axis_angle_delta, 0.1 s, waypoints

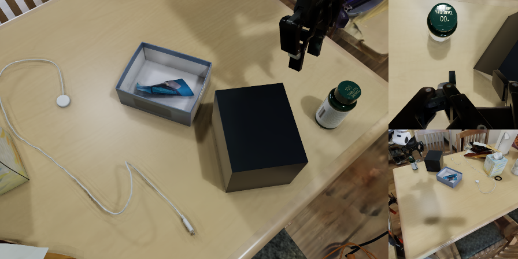R 439 263 145, 12 27 -95, 99 1 12, 51. Camera 819 393 567, -31 -33 -89, -73 68 1

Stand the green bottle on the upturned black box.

position: -0.8 2.3 0.6; rotation: -0.55 0.26 0.80 9.7; gripper: 6.1
